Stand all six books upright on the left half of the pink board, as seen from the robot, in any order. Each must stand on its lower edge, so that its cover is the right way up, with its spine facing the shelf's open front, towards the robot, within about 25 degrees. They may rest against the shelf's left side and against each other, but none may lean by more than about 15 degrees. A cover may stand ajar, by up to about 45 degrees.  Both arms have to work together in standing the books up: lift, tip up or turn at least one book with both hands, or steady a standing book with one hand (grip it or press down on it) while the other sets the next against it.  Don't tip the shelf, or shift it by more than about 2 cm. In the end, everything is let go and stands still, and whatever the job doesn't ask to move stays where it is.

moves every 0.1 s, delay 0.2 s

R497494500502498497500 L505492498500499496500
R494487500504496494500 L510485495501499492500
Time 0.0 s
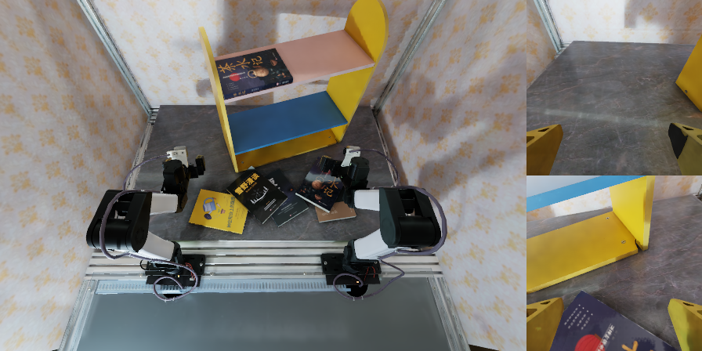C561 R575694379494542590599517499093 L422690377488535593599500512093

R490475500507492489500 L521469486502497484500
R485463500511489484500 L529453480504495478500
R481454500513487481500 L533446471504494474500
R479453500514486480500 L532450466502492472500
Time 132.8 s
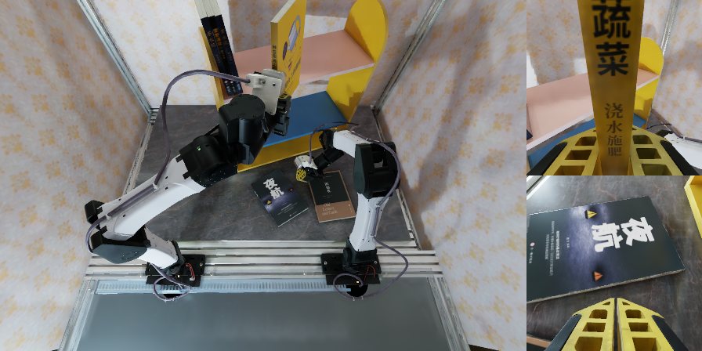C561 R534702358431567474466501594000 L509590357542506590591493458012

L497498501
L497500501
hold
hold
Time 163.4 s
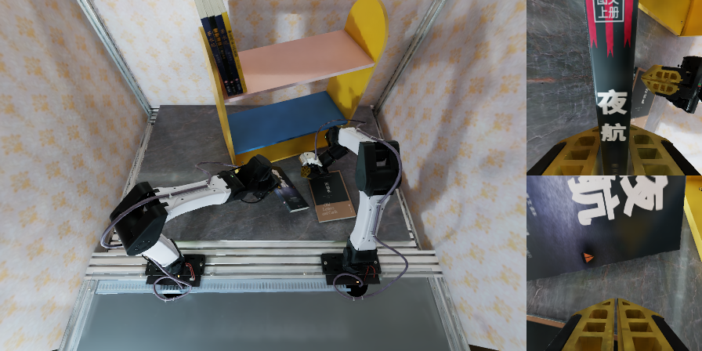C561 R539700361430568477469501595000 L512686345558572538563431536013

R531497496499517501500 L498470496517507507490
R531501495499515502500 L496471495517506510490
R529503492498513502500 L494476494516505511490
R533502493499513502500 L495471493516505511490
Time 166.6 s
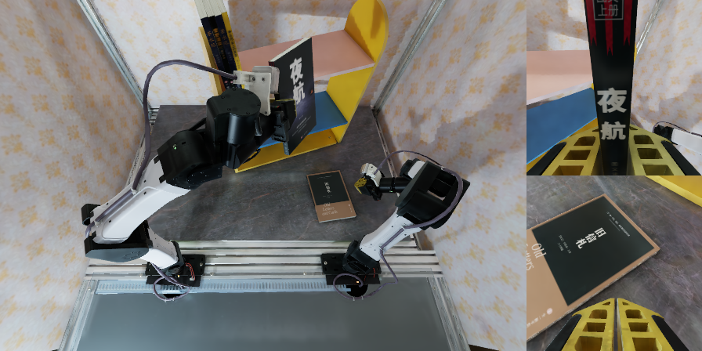C561 R591702351434567533544500590000 L512584345556515581580466451013

L500494530511491514490
L501499528509491514490
L504507523506492512490
L506506522506493510490
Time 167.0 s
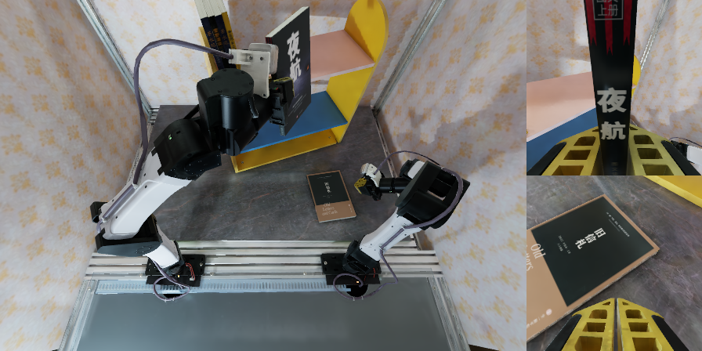C561 R591702351433567533545500590000 L509575349551508586584476452013

L506507521505493510490
L507504522506492508490
L507502522506492506490
L507503521506493506490
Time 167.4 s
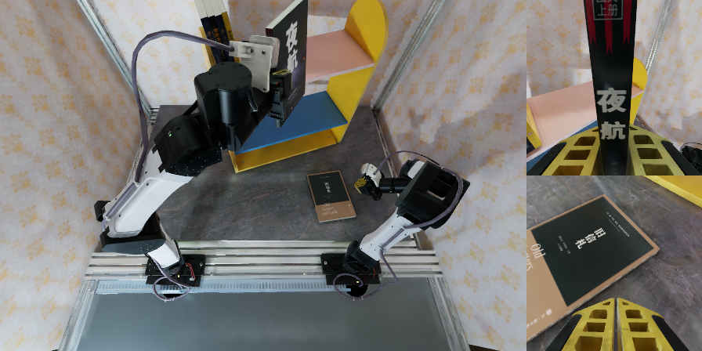C561 R591702351433567533545500590000 L508572351548505588587484454013

L507502520506493505490
L507502520505493505490
L507502520505493504490
L508505519504494504490
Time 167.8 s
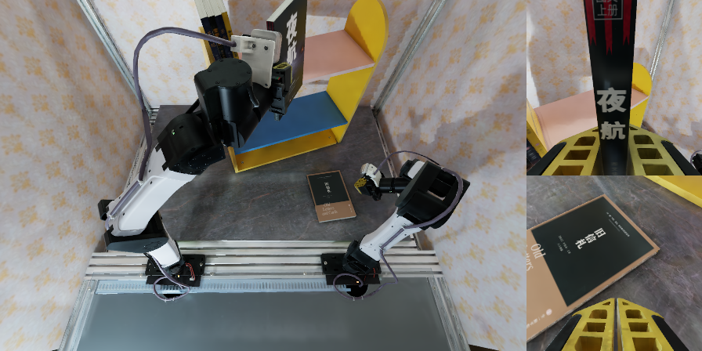C561 R591702351433567533545500590000 L508570353545500590589489456013

L509509518502495504490
L510512517501496505490
L510515516500496505490
L511515516500496504490
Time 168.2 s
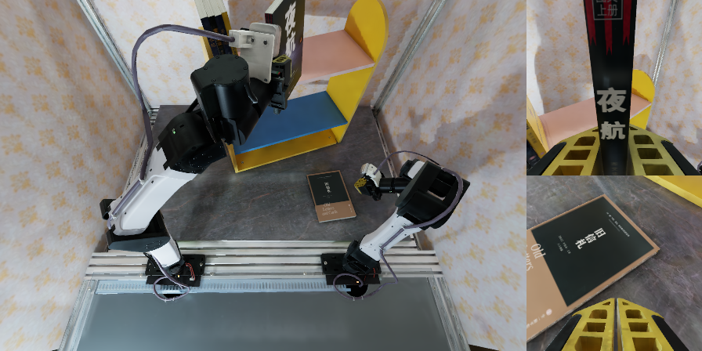C561 R591702351433567533545500590000 L507567354542496590590490457013

L511515516499496504490
L511516515499497504490
L509515511498498504490
L504507504
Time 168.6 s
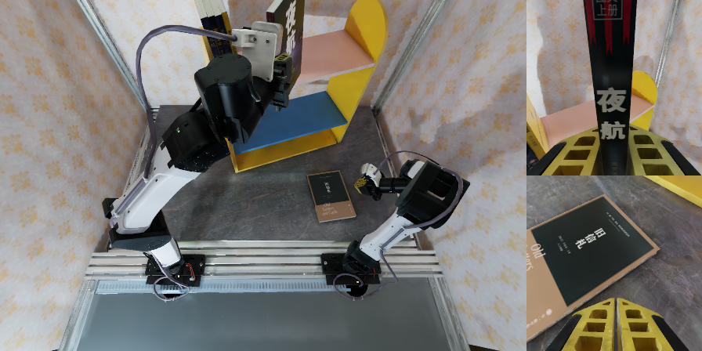C561 R591702351433567533545500590000 L508568356540496591591492459013

hold
L497499498
L498499498
L498499498
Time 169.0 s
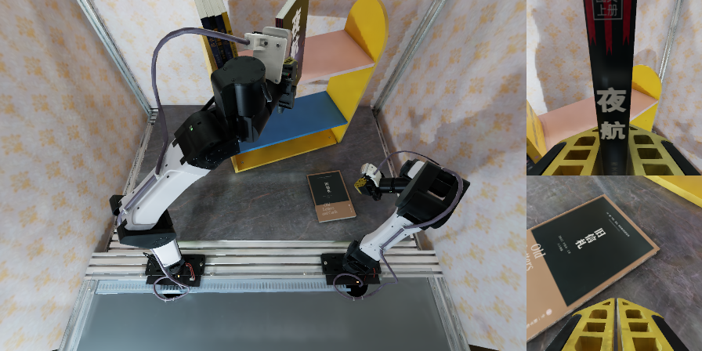C561 R591702351433567533545500590000 L510571358539498592592494461013

L498499498
L498499498
L499499498
L498499498
L499499498
L499499498
L499499499
L498499499
L498499499
L499499499
L498499499
L498499499
L499499499
L494499505501496500490
L490500511501491500490
L486500516501487500490
L484500521502484499490
L484502524502482499490
L487505525502482499490
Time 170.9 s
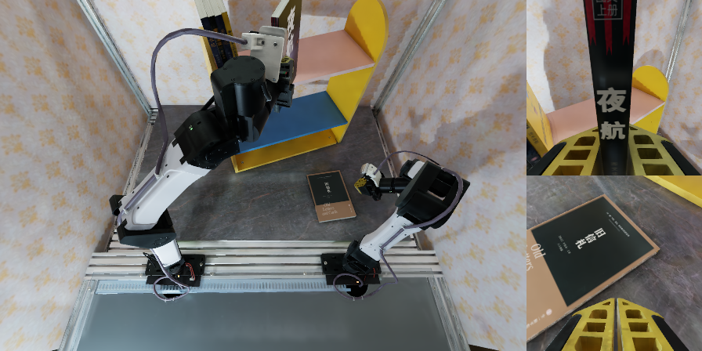C561 R591702351433567533545500590000 L507571360533498594594494467013

L491508526502482500490
L493510526502482500490
L492512526501481500490
L492514526500481500490
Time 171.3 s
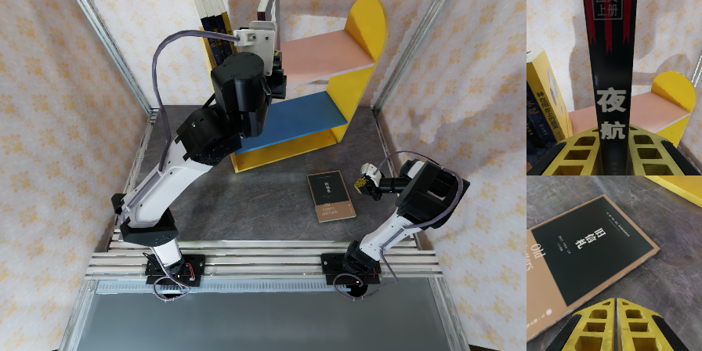C561 R591702351433567533545500590000 L501570364517496598598493483013

L491516525500481501490
L490516524500481501490
L489515521500482501490
L490517519499482501490
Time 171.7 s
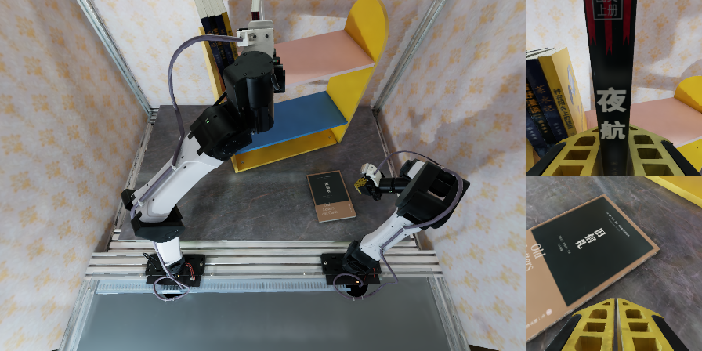C561 R591702351433567533545500590000 L497572370500496600600493500013

L493521519498483502490
L494523519497483503490
L494524519497483503490
L494524517497483503490
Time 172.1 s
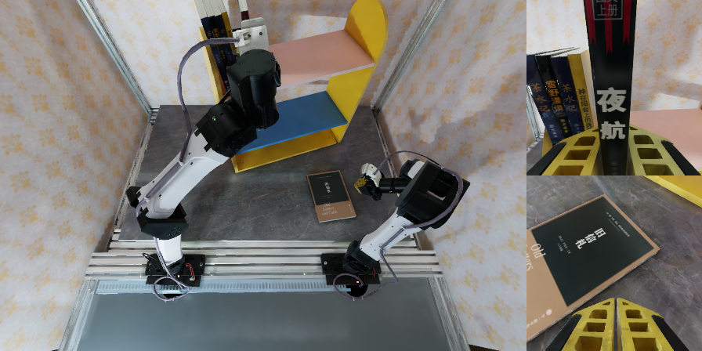C561 R591702351433567533545500590000 L491574372483495598598491517013

L496522515497488502490
L499521513496492502490
L502522513495495502490
L503524513495496503490
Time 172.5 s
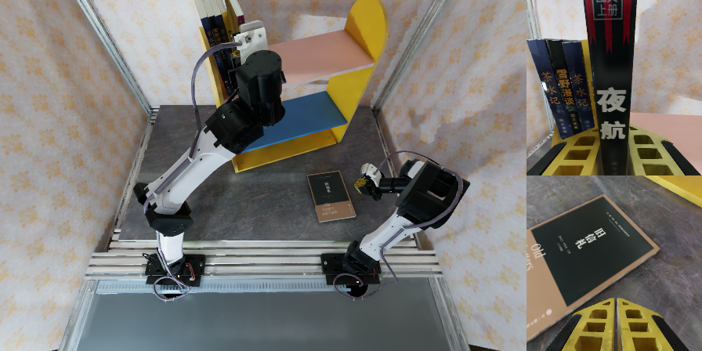C561 R591702351433567533545500590000 L488577375471496596595490529013

L503527512494497504490
L503530511494497504490
L502530510495498503490
L500526507497499501490
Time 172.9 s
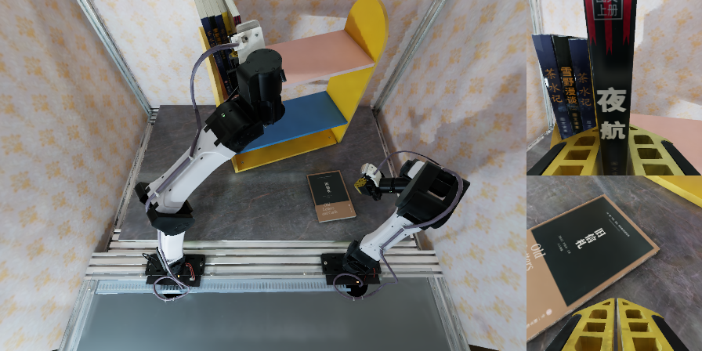C561 R591702351433567533545500590000 L487578376469497595594485531013

L497515503498500499490
L497511503499500499490
L498511504
L498511504
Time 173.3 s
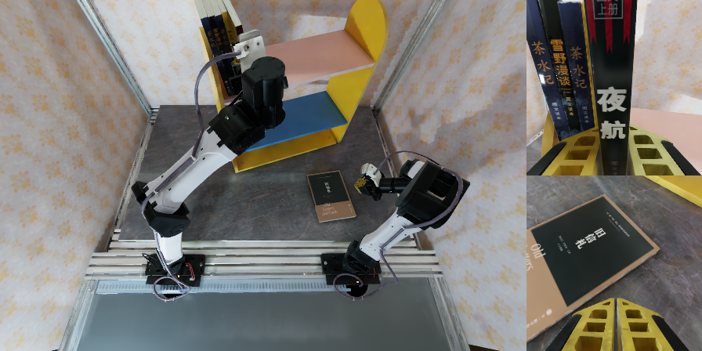C561 R591702351433567533545500590000 L488582377469498595594485530013

L498511504498498501531
L499511504498498501531
L499510504497498502523
L501508503497499503500
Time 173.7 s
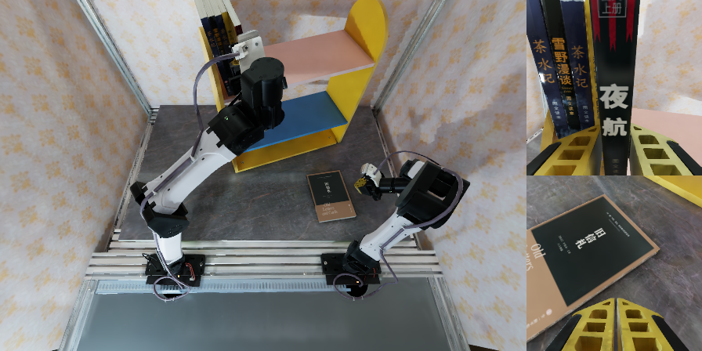C561 R591702351433567533545500590000 L487582377469498595594483530031

L503508503497500504500
L504507502497501504500
L505505496497502504500
L506504488498503503500
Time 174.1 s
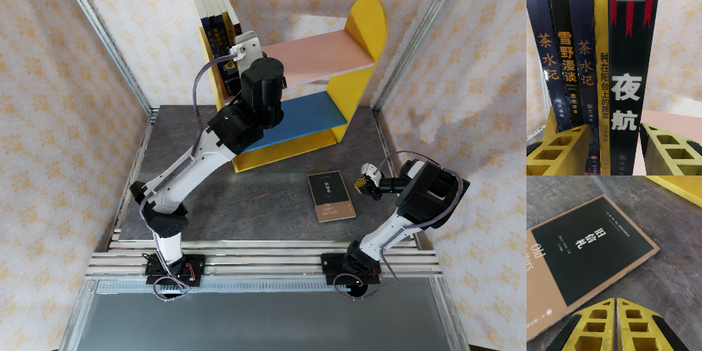C561 R591702351433567533545500590000 L486583377467499594593482532042

L511509480499504502500
L513514474499506501500
L516518472501507499500
L515518475503507496500
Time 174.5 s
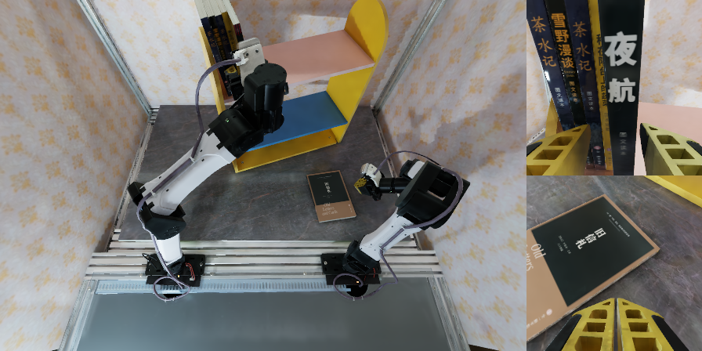C561 R591702351433567533545500590000 L487588375469501595594488531042

L509510483504504494500
L509507487505503493500
L508505489505503493500
L507507488504503494500
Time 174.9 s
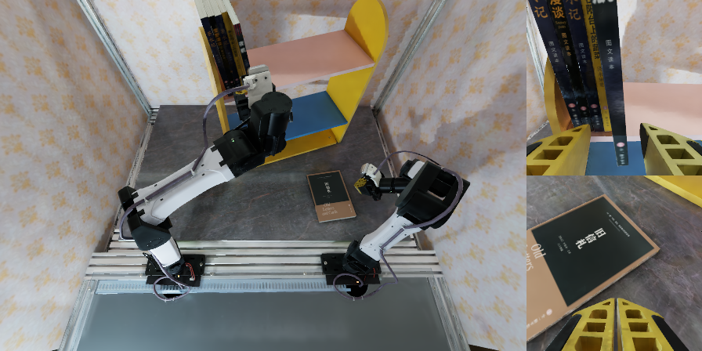C561 R591702351433567533545500590000 L492596369474502597596492526042

L507503488504503494500
L505498490504502494500
L503497491503502495500
L502497493503502495500
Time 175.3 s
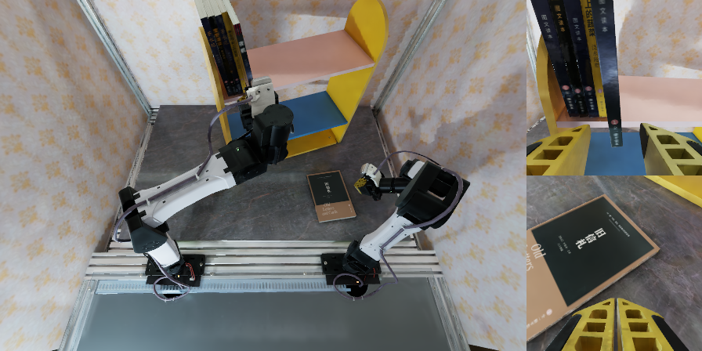C561 R591702351433567533545500590000 L494602367476501597597490524042

L503499493503502496500
L504501493503502496500
L505502493503502496500
L504500493502502497500
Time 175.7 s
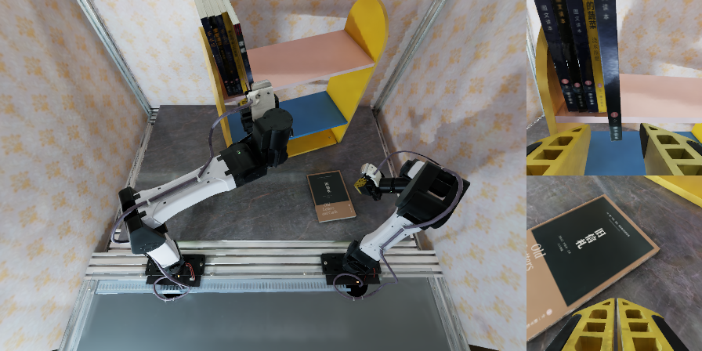C561 R591702351433567533545500590000 L494603367477501597597489523042

L503496493502501497465
L502492493503501496465
L501492493503501496483
L502493494502502497500
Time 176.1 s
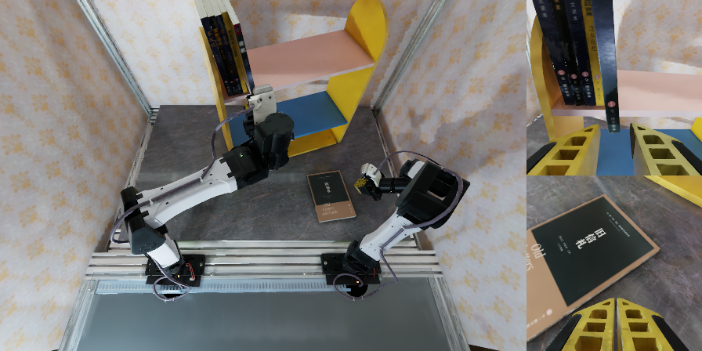C561 R591702351433567533545500590000 L495606367477501597597489523015

L502494494502502497500
L501494495
L500496497
L500498499
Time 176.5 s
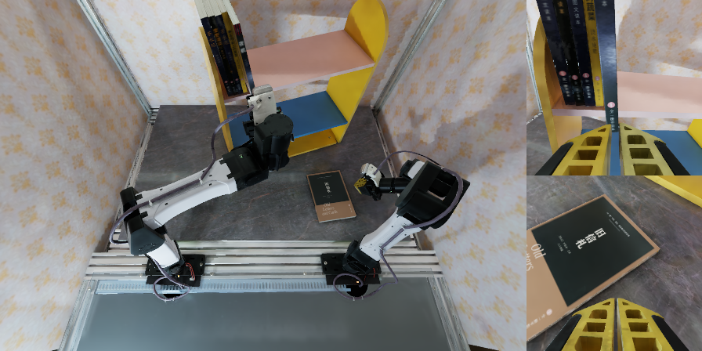C561 R591702351433567533545500590000 L495605366478500597596486522005

hold
L501501500
L501502500
L502502500
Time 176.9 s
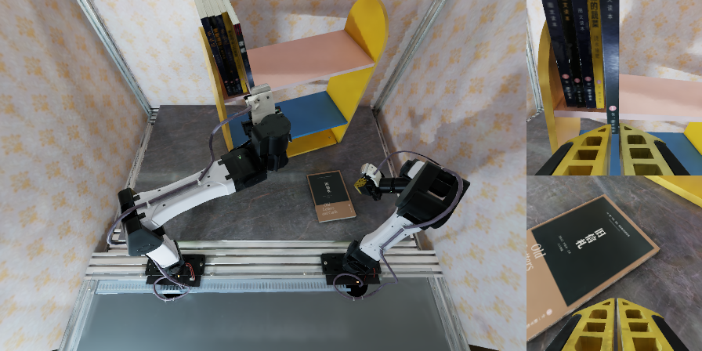C561 R591702351433567533545500590000 L495603365478499598596484522005

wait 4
L498501505500498500500
L495502510500496500500
L493501515500495500500
L493501518500494500500
L492501525500492500500
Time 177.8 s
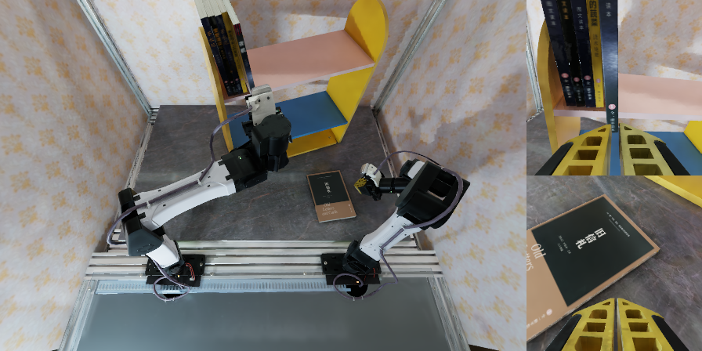C561 R591702351433567533545500590000 L495604365478499598596484522005

L493502529500492500500
L497504525499493501500
L498506523499494501500
L498506523499494502500
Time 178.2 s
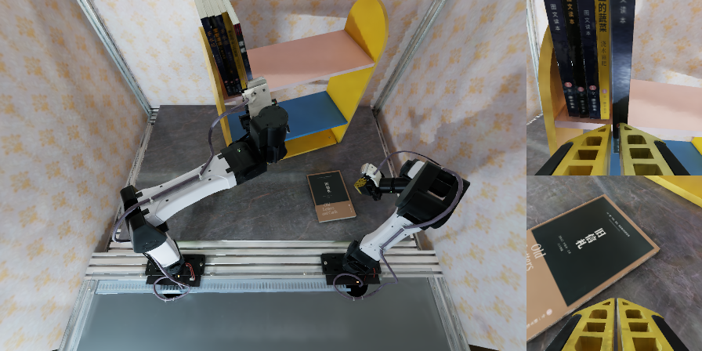C561 R591702351433567533545500590000 L492602370473499596595483527005

L496506523499494502500
L497507520499495502500
L498506518499495502500
L499506518499496501500
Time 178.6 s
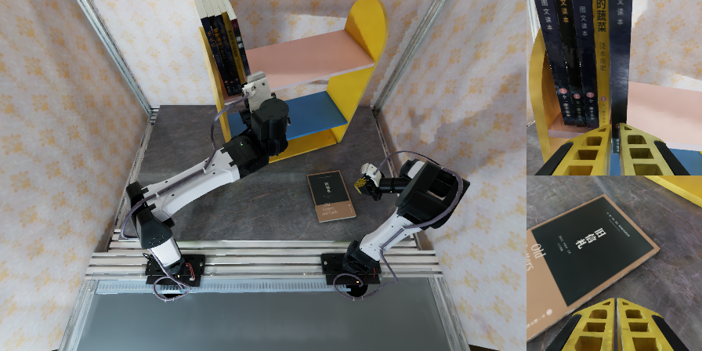C561 R591702351433567533545500590000 L491602374469499595594483530005

L498505519499495501500
L497506520499495501500
L498507520498495502500
L498508517498496502500
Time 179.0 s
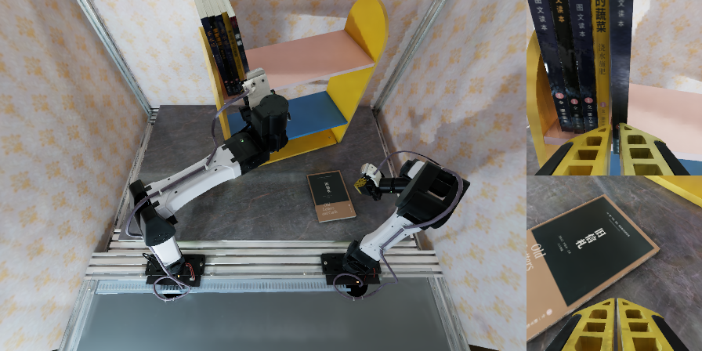C561 R591702351433567533545500590000 L490602376467499594593482532005

L499509515498496502500
L500510512498497503500
L500510511498497503500
L500510512498497503500
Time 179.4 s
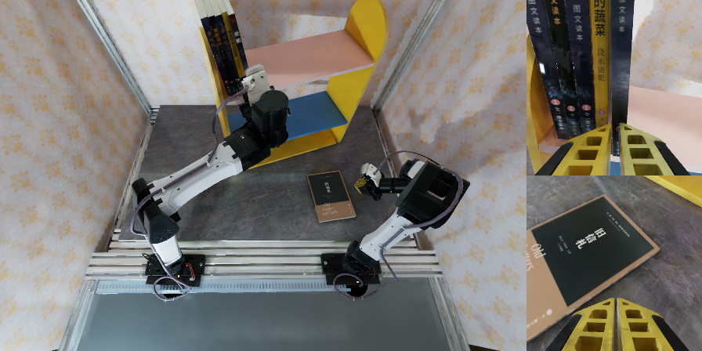C561 R591702351433567533545500590000 L489601378465498594592482534005

L500510512498497503500
L500509510498498502500
L501506506
L500501502
hold
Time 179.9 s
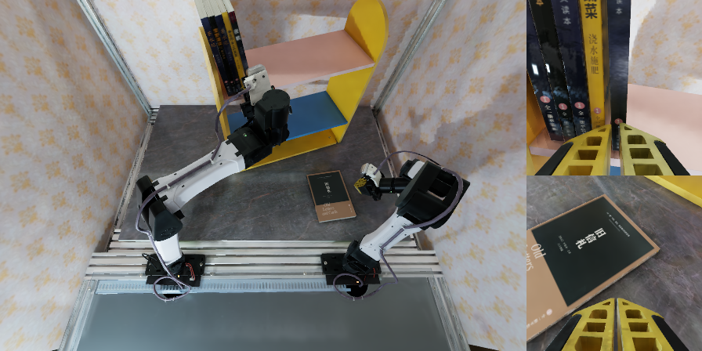C561 R591702351433567533545500590000 L489604381463499593592484536005

hold
hold
hold
hold
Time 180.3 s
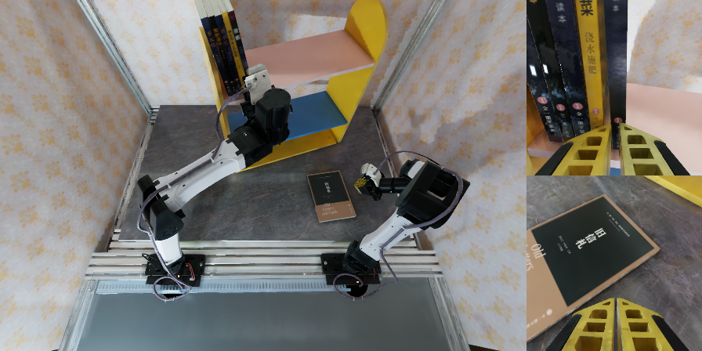C561 R591702351433567533545500590000 L489604381463499593592485536005

L503500494
L505500488
L508501482497502498500
L509502478495504496500
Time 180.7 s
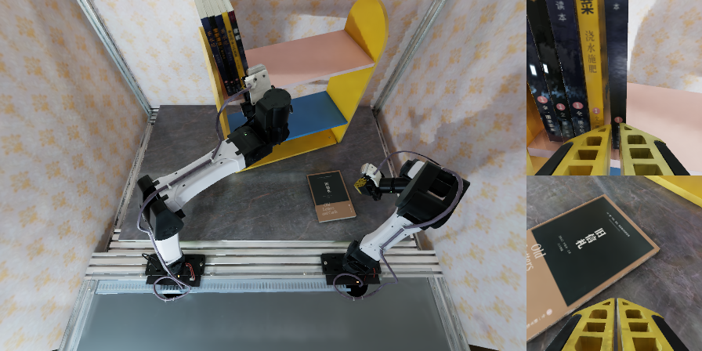C561 R591702351433567533545500590000 L489604381463499593592485537005

L512502473492506494505
L512507472490507494505
L516520471487509494507
L521534471483511496500
